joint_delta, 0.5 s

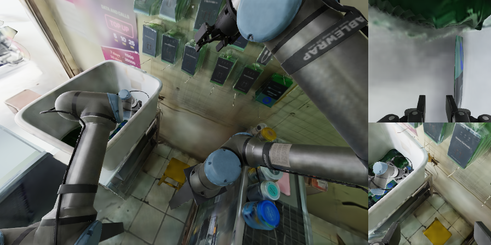R joints -72 -54 -110 -79 84 15, 370 -353 435, 48 3 -88, 2 -100 -2, 88. L joints -107 -175 -57 -19 78 297, 755 -130 -304, 27 -29 -92, 63 -66 40, 28. Camera -59 -40 663, 49 -36 -80, -37 -91 19

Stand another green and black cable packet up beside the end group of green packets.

L503496494532485497501
